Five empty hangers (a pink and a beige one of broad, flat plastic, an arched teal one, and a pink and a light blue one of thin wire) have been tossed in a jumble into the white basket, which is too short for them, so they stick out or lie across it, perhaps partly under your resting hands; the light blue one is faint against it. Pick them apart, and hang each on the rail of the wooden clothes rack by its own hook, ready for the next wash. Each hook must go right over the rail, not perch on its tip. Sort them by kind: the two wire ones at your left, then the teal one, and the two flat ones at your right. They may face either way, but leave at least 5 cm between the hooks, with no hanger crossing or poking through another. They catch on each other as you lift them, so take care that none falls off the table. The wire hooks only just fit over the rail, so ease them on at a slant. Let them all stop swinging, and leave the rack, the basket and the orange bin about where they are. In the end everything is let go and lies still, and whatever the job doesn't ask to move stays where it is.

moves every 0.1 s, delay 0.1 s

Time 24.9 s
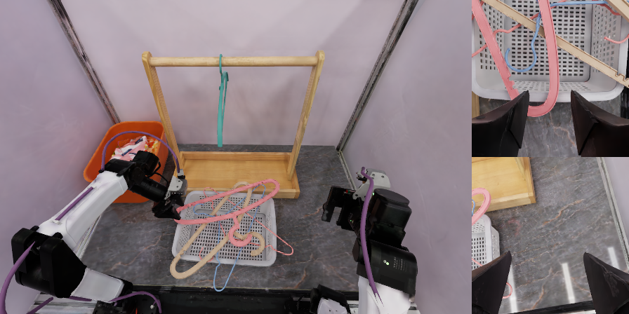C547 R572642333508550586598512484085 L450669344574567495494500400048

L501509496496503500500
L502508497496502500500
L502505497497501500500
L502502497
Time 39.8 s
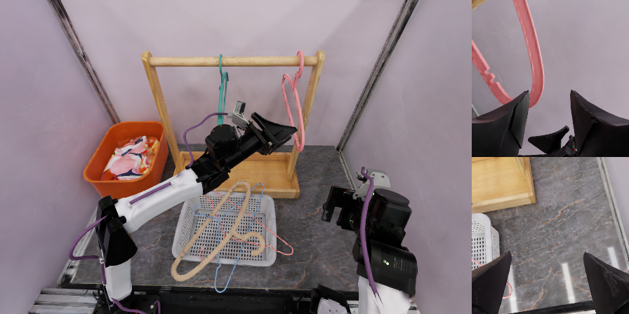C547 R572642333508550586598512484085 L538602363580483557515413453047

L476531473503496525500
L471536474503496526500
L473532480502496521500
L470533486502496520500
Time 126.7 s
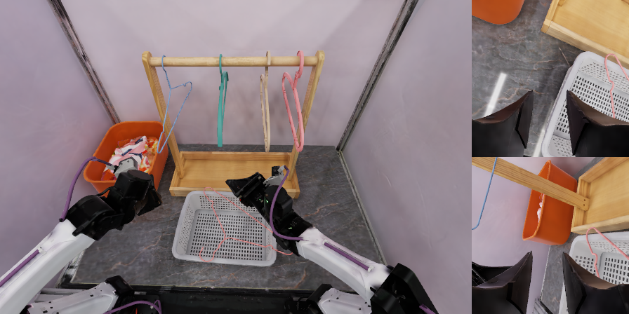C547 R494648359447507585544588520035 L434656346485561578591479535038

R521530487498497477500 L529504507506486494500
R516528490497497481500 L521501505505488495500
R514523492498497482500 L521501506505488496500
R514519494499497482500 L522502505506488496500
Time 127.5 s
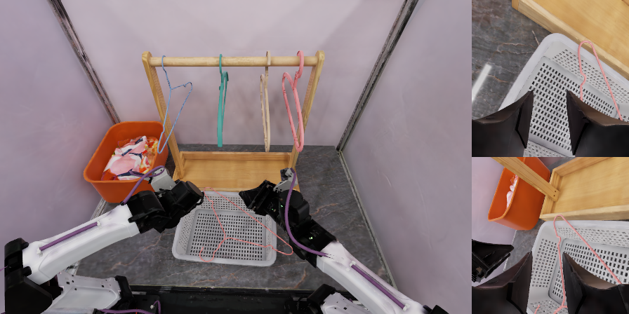C547 R504650351446517582564572527035 L455665347481562577586472543038

R518501497501495482500 L530506503506491498500
R513502498501496485500 L519505502505492499500
R516502496500494483500 L517506502504493500500
R521502496500493481500 L518506502504494501500
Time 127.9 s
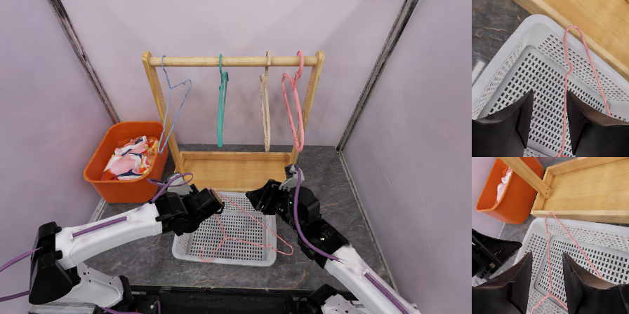C547 R509647349444521580571562533035 L466670346480561576583470547038

R520502498499494483500 L517504502504495502500
R526498496500492481500 L516507501503496503500
R529499493499490479500 L510507502503496503500
R524503495498492482500 L504500503503496502500
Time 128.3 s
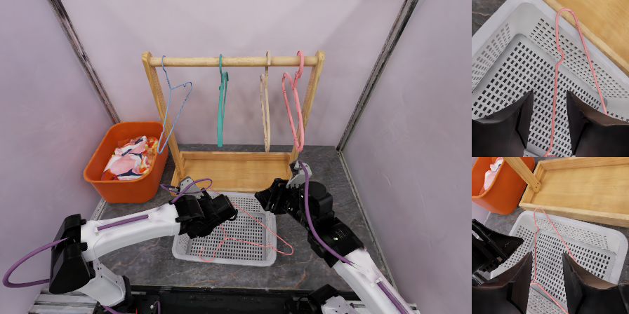C547 R518644347445528579579548538035 L474675346479562576582470548038

R525500492499492483500 L499496503504497502500
R525500489498492483500 L495492503504497502500
R526498491498493484500 L494490503504498503500
R525494494499496487500 L493490503504498503500
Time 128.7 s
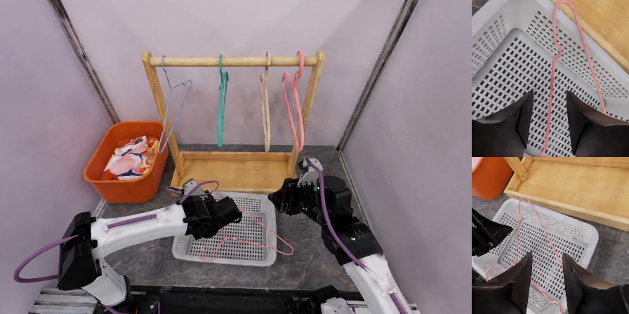C547 R528640344447534577584535542035 L475676346478562575581469549038

R518496494499496490500 L493491503504498503500
R515499496498498492500 L493492502503499503500
R513499499498499494500 L495495501502499503500
R509499501498499496500 L497496500
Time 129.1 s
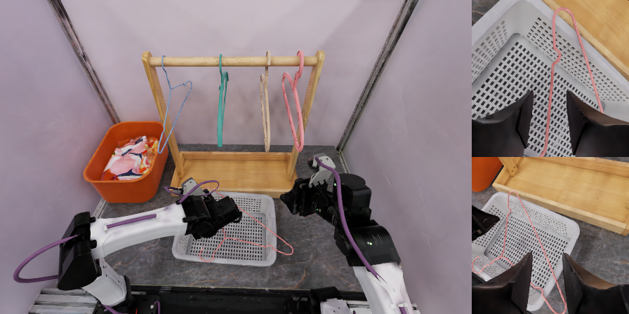C547 R534637341449536578586526545035 L474675347476560577581470549038

R508500503497500497500 L499497500
R507500504497500498500
R507499504498501498500
R507499505
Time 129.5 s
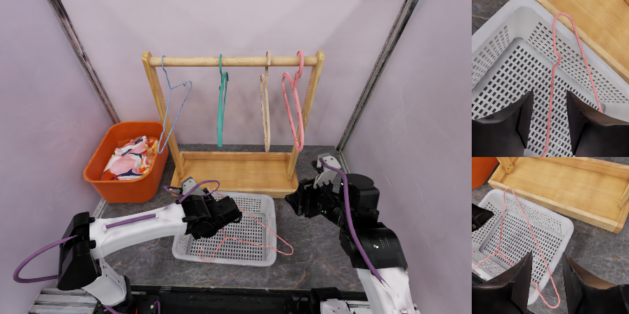C547 R537635340450537578587523544035 L474674347475559577582470549038

R507498505498501498500
R505499506
R503500506
R501503507
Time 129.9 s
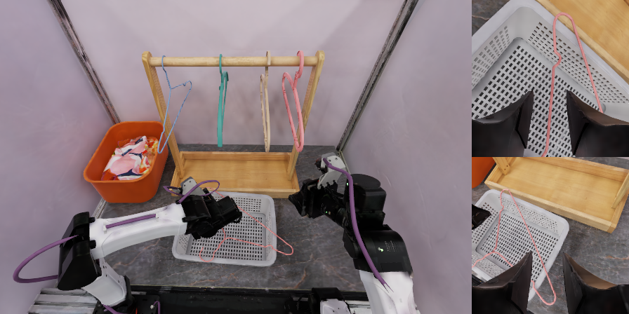C547 R538633339451537579587521544035 L474674347475559577582470549038

R501504508497501500500
R501503508
R501503509
R501503508
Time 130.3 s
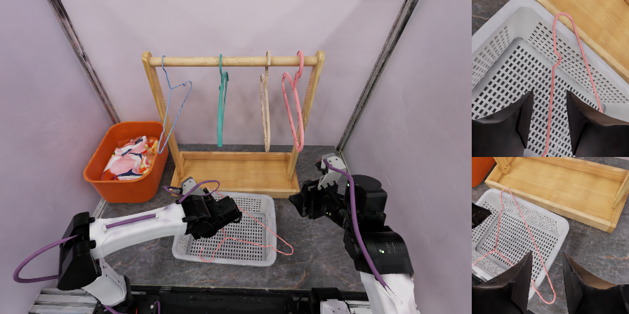C547 R538634339451537579587521545035 L474674347475559577582470549038

R501502507
R501501504
R501498501
R501497500
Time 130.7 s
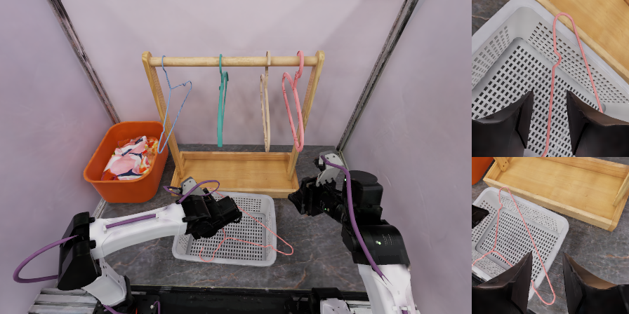C547 R538635341451539578587522544035 L474674347475559577582470549038

R501498500
hold
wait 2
L503512507501500499500
L505523513
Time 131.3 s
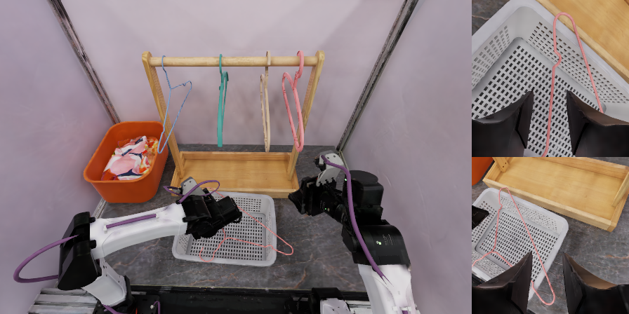C547 R538635341451539578587521544035 L474674347475558577582469549038

L505531515
L502537513
L501533510
L502529508
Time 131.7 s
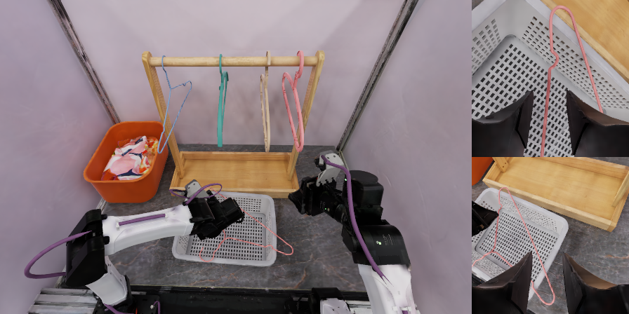C547 R538635341451539578587522544035 L476682350475558578581468550038

L501526506498501502500
L499525505498501502500
L498516501498501502500
L497508498
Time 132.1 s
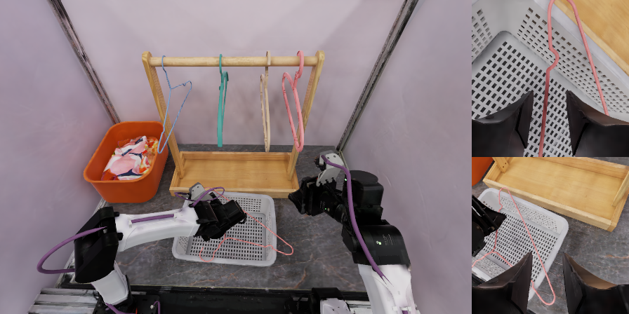C547 R538634341451539578587522544035 L478688352476558578581467549038

L497504497498501502463
L497504497498501502463
L496504497498501502477
L496504497
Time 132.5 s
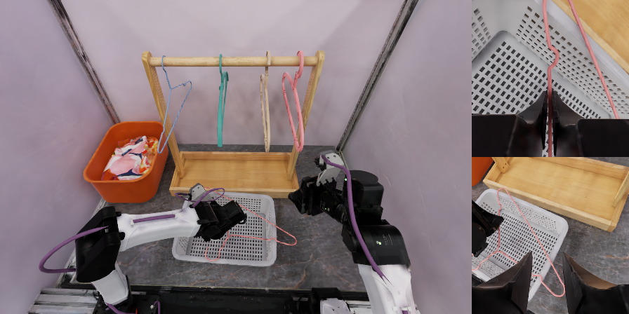C547 R538634341451539578587522544035 L478688352476558578580467549005

L496504498
L496504497
L492493496498500503497
L489483495497500503497
L489473494497500503497
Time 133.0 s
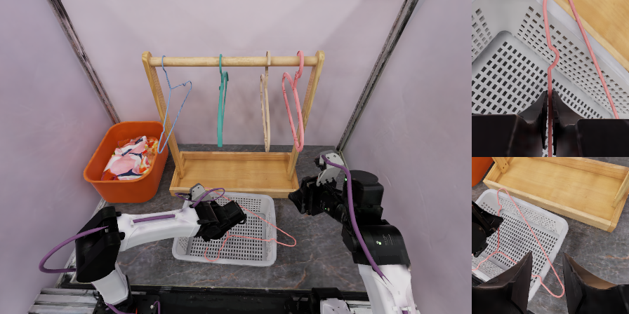C547 R538634341451539578587522544035 L477688352475558578581469549005

L490464495
L495454498
L499448500502500497497
L502451502503500496497
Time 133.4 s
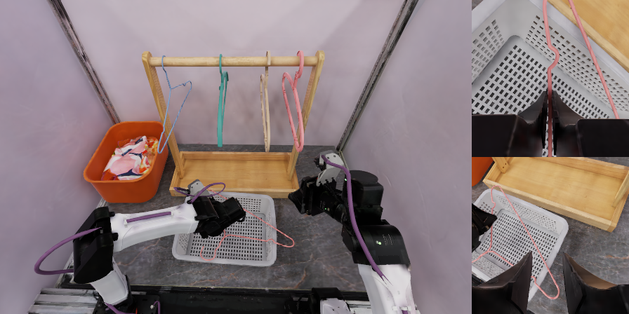C547 R538635341451539578587522544035 L476680351473559576582474550005

L503458501503500496497
L501470500502500497497
L500478500502500498497
L498485500
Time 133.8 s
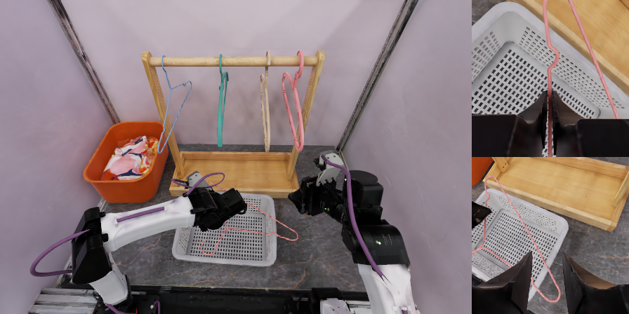C547 R538635341451539578587522544035 L477673351474559576582472550005

L499486501502500497497
L501486502503499496497
L501486502503500496497
L502486501503500496497
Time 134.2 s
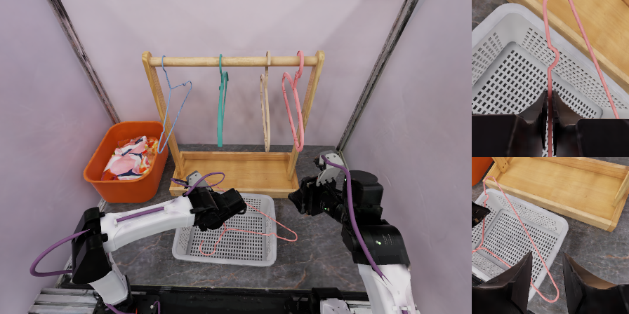C547 R538635341451539578587522544035 L476673351473559576582473550005

L501487502502500497497
L501491502502500498497
L501497501
L499502500
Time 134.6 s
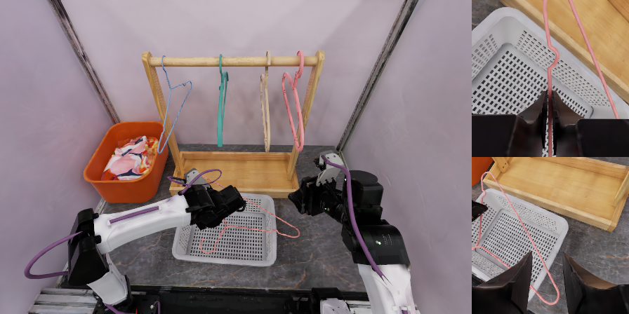C547 R538635341451539578587522544035 L477669351476559577581469549005

L499503500
L499503500
L499503500
L499503500
L499503500
L499503500
L499503500
L499503500
L499502500
L499502500
L499502500
L499502500
L499502500
L499502500
R499500499499502500506 L495500499496504505497
R498501498498505499506 L490498498492509509497
R492502495498505498505 L486496498489513513497
R487502492498504497500 L484492497487516514497
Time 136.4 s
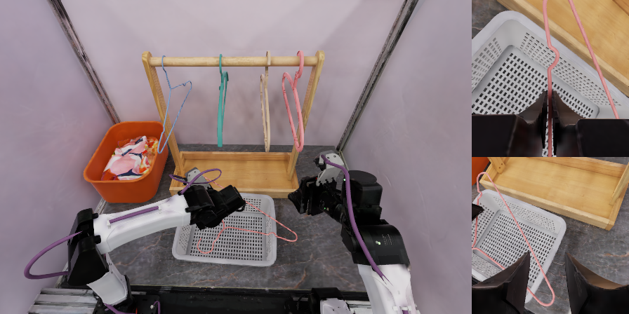C547 R538635341454540579589521541041 L474669351474559577586478546005

R485501490499504496500 L483488497486517513497
R485502489499504495500 L483483496486519512497
R484502488499504495500 L483479497487520511497
R485503488499505495500 L484476498487520510497
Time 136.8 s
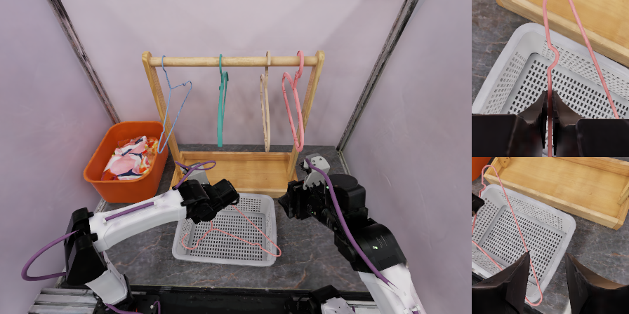C547 R530636337453542577588518544041 L466669351473563572594500535005

R486503488499505495500 L485477498487521510497
R486502488499506495500 L485478499487521509497
R486502488500506495500 L484480498487521509497
R485502488500506494500 L484480498487521509497
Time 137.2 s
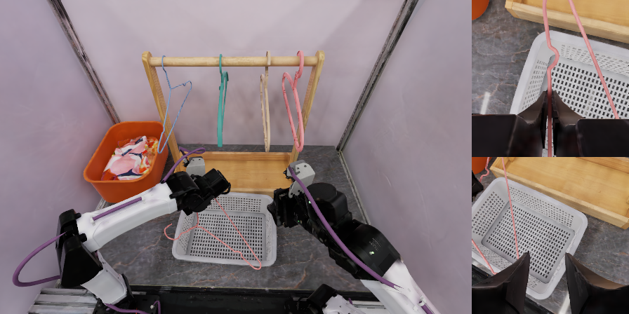C547 R520638332453545576588514546041 L458665352474569568597521516005

R484500487501506495500 L485479499488521508497
R484498485502506495500 L485479499489521508497
R483496483504506496500 L487480500491518506497
R483496482504506496500 L489481501493515503497
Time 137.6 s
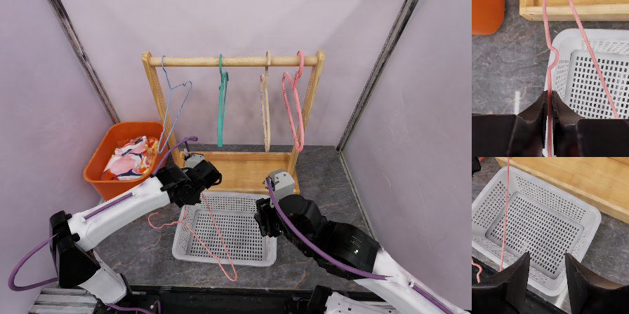C547 R512640327454547575587509548041 L451662353474572564594534500005

R481498480505507496500 L494482501495512500497
R480499479506507495500 L497484502497509498497
R490496487506507497500 L502485501499506496497
R491497487506507498500 L505486500500505494497
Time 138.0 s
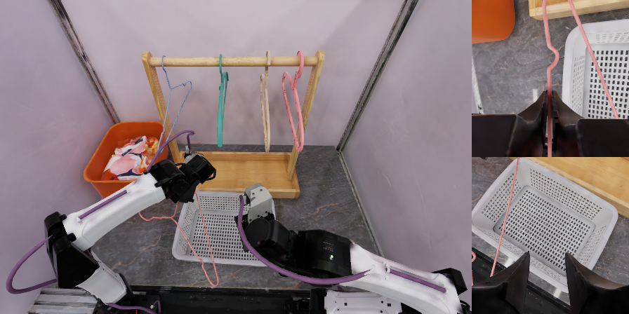C547 R501643318454548575586503551041 L447660353474574563591540491005

R490497486507508498500 L507487500501503493497
R487497482507506498500 L507487500501502492497
R482500477508504496500 L507487500501502492497
R485502479509504496500 L507487500501502492497
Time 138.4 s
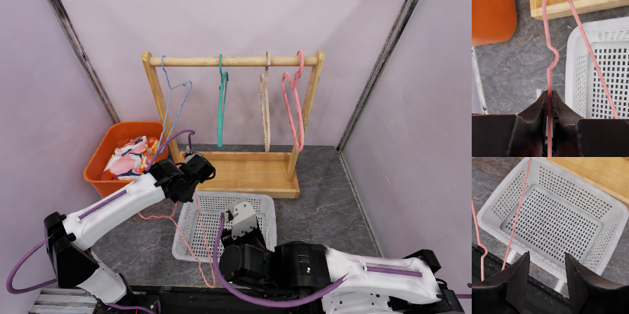C547 R494645312457547577587499550041 L447660353475574563591540489005

R483500477510504497500 L506488500502501492497
R490497484508503498500 L504492500501501494497
R490498484509503498500 L503497500501500497497
R489498483510502497500 L503501502
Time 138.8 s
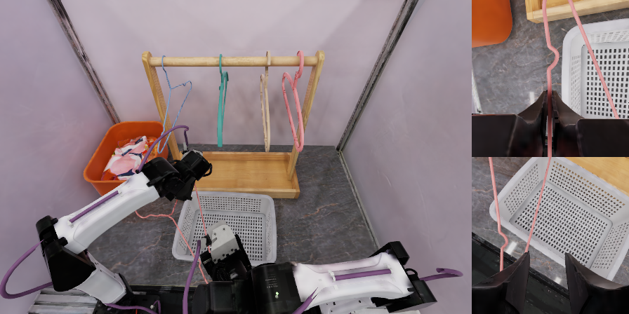C547 R487649304458545579586494550041 L448656353480575564593534488005

R485499479511501497500 L503503502
R490499484509501496500 L502503502
R494498489508501497500 L502503502
R497494493508501497500 L502503502
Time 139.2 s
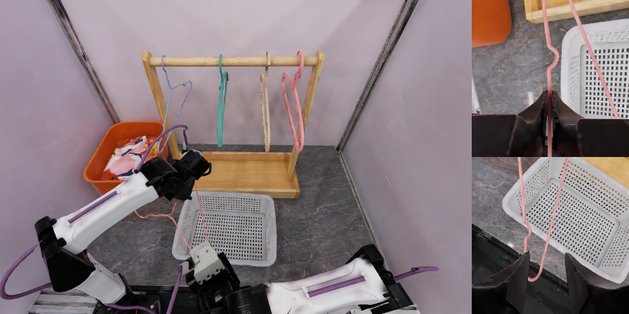C547 R480653297458543580585489551041 L448656353481574564593534488005

R495493491508500498500 L502503501
R495496490508500496500 L501503501
R498496493508500496500 L501503501
R500494496507500497500 L500503501
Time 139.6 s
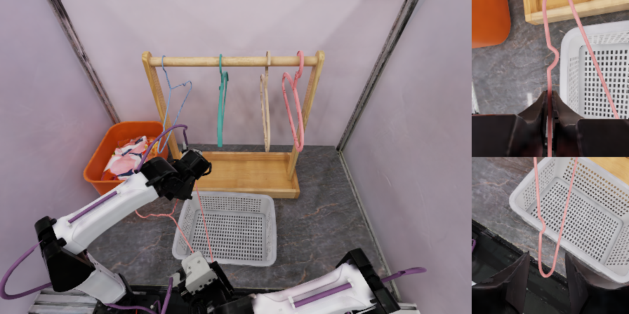C547 R476655293458542580585486552041 L449656353481574564593534489005

R501492498507500497500 L500503500
R501491498507500497500 L499502500
R500493497507500497500
R500494497507499496500
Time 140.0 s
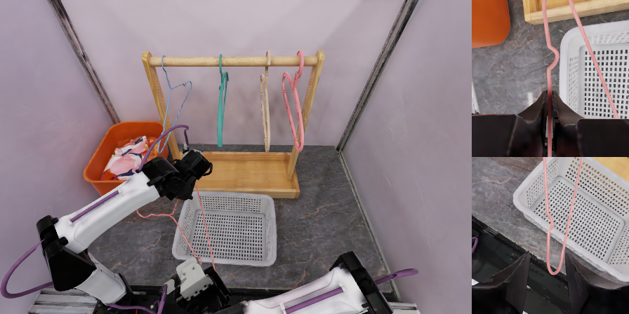C547 R475656292458542580584486552041 L449657354481574564593534488005

R501493498507499496500
R503490500507500497500
R504489501507500498500
R505489502506500498500
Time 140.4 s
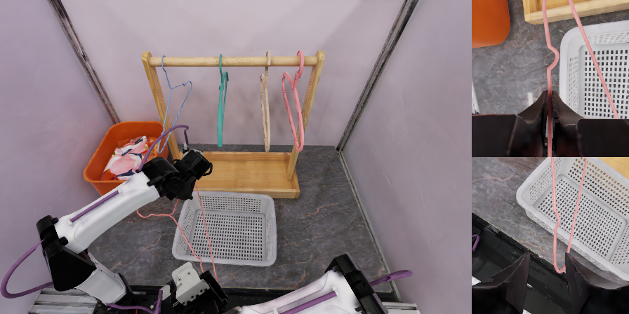C547 R474657290457542580584485552041 L449657354481574564593534488005

R505489503506500498500
R505489503506500498500
R506489503506500497500
R505490503506500498500
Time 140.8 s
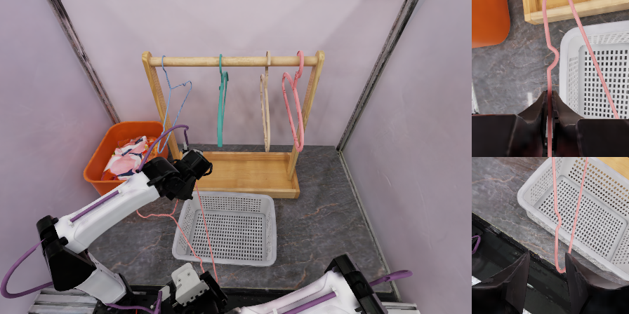C547 R474656290457540581584484552041 L449657354481574564593534489005

R504493503505500498500
R503497503503500498500
R502500502
hold
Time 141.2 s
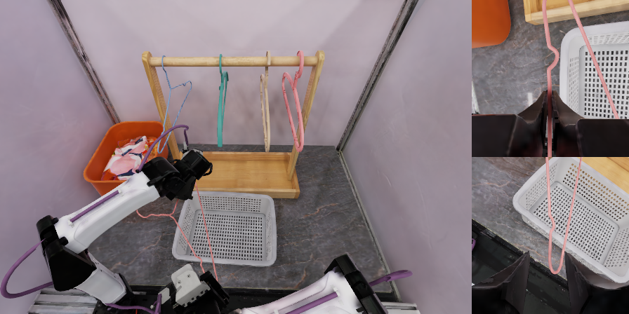C547 R475654291458538583584481551041 L449657354480574564593534489005

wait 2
R498507503
R496512507498499501500
R497518510
R498522512498498500500
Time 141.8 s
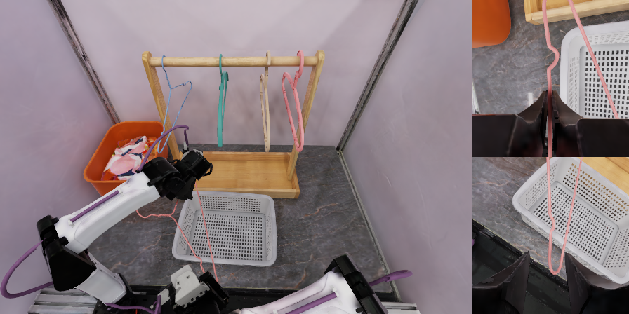C547 R475657292458538583583478552041 L449657354480574564593534489005

R498517512497499502500
R498514509496498503500
R497512507496498503500
R497512506496498503500
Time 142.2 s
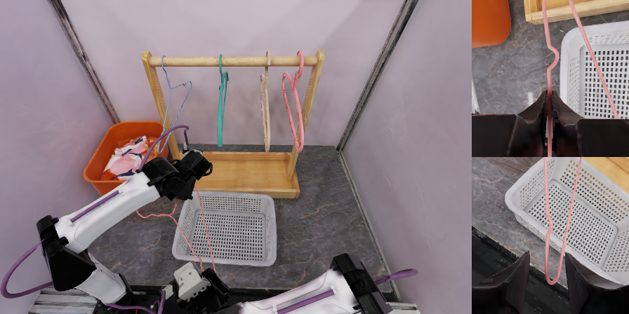C547 R475662296459537583583477551041 L449657354480574564593534489005

R498513506496499502500
R498514506495499502500
R499510503496499502500
R499505500497499502500
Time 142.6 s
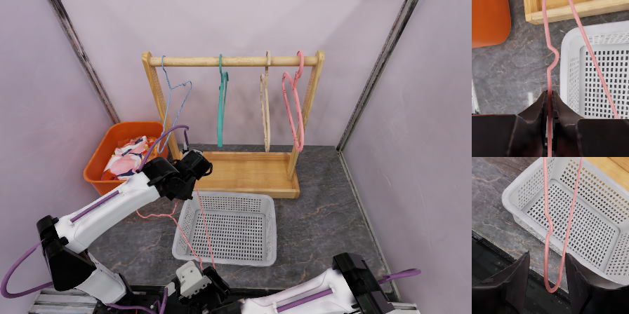C547 R475665298459537584583476551041 L449657354480574564593534489005

R499501498497499502460
R500501499497499502460
R500501499497499502474
R500501499497499502500
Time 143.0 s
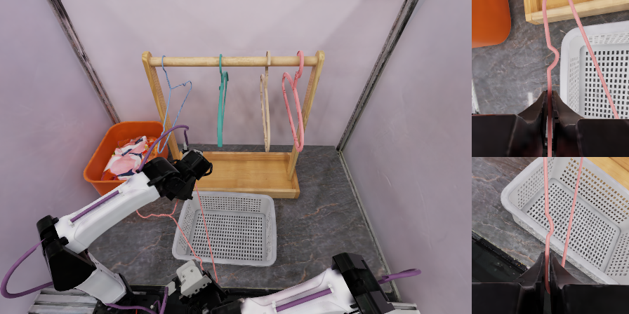C547 R475665298459537584583477551004 L449657354480574564593534489005

R500501499497499502500
R500501499497499502500
R500501499497499502497 L500500500499501500540
L500500500500501500540
L501500500500501500540
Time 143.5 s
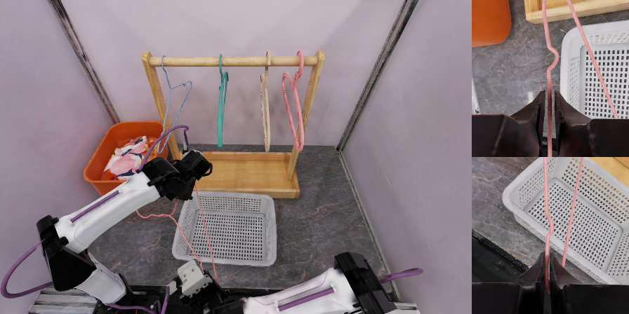C547 R475665297457538582583480552004 L448657353480574564593535489042

L502500500500501500518
L501499501500501499514
L501499501500501499506
hold
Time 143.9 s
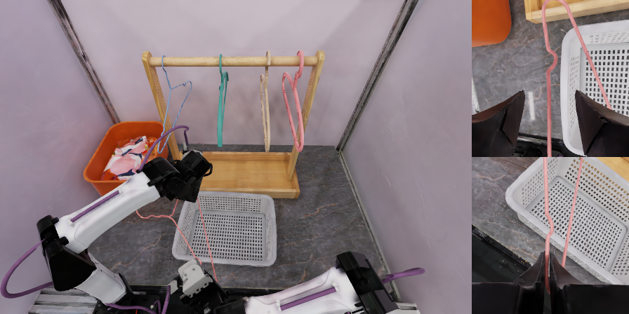C547 R475665297457538582583481553004 L448657353480574564593535489059

L502499500
L502499500
L503495499499500500500
L504492497499499502500
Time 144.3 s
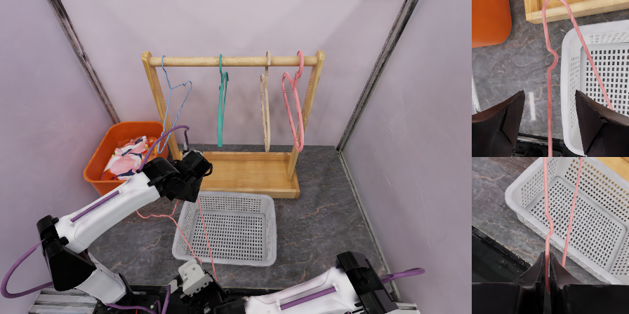C547 R475665297457538582583481553004 L448657353480574564593535489059

L505486497
L506482499
L505481500
L503482500500497502500
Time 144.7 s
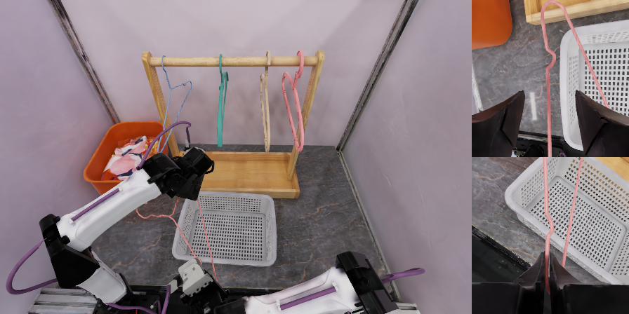C547 R475665297457538582583480553004 L450653354481575564593535487059

L502488499500497502500
L501490498500497502500
L500491499500497502500
L501489501
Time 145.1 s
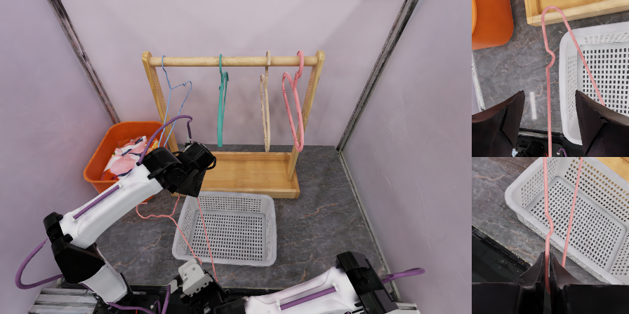C547 R475665297457538582583480553004 L452649353480575563593535487059

L502490502501498501500
L502491501501498500500
L502492501
L502491502500499499500
